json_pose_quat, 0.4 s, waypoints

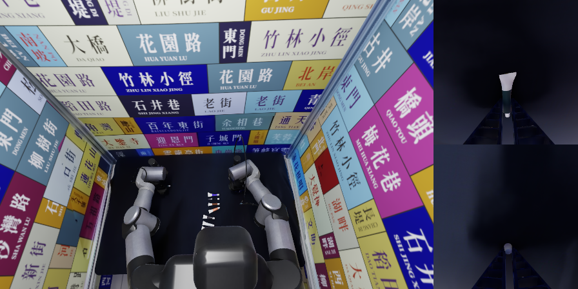R 457 -148 12, -1 0 -100, 16 -99 0, 10. L 506 296 13, 11 1 -99, 99 11 11, 14. Camera 45 -12 1314, 49 -1 -87, -3 -100 -1
{"right": {"position": [0.457, -0.148, 0.012], "rotation": [0.001, -0.997, -0.080, 0.003], "gripper": 0.010}, "left": {"position": [0.506, 0.296, 0.013], "rotation": [0.035, 0.665, 0.745, 0.041], "gripper": 0.014}}

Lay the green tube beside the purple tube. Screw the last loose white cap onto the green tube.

{"right": {"rotation": [0.002, -0.997, -0.080, 0.003], "gripper": 0.004}, "left": {"gripper": 0.003}}
